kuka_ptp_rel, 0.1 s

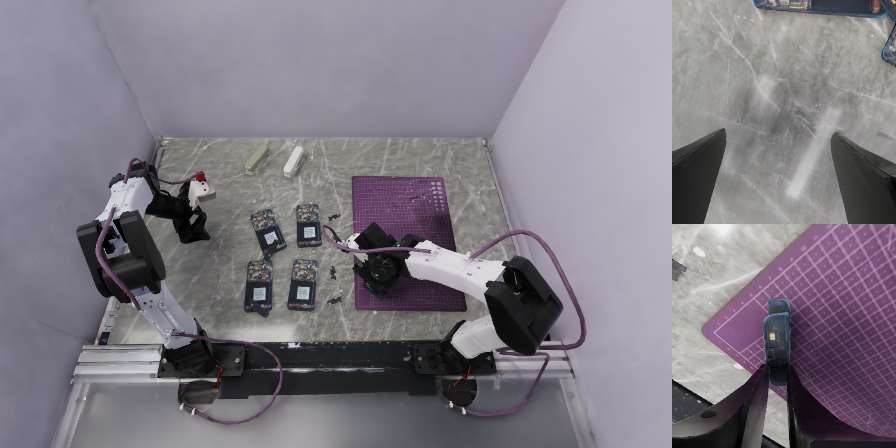R joints 45 82 46 -38 -2 -4, 179 -124 44, 18 23 -96, 76 -65 -1, 16. L joints 19 104 75 -59 43 84, 348 341 91, 27 -63 -73, -91 -41 1, 86. Camera -181 10 954, 52 -3 -85, -1 -100 3

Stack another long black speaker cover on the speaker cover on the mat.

R: PTP_REL {A1 0.00, A2 0.40, A3 -0.22, A4 0.56, A5 0.00, A6 -0.04}
R: GRIP(0.0)
